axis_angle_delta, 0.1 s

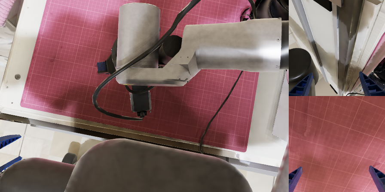R 310 36 68, 7 3 -100, -33 95 0, 101. L 56 286 2, 56 -51 -66, 76 0 64, 70. Camera 141 5 840, 14 -1 -99, 19 -98 4

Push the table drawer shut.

done
